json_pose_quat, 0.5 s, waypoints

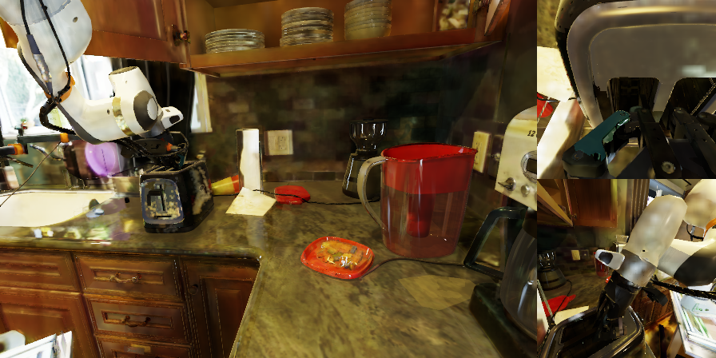R 435 511 174, 35 35 -87, -74 68 -2, 20. Camera 233 -397 372, 51 82 -27, 84 -54 -5
{"arm": {"position": [0.435, 0.511, 0.174], "rotation": [0.237, -0.392, 0.884, 0.095], "gripper": 0.020}}

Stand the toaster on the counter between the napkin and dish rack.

{"arm": {"position": [0.435, 0.511, 0.182], "rotation": [0.236, -0.389, 0.885, 0.102], "gripper": 0.041}}
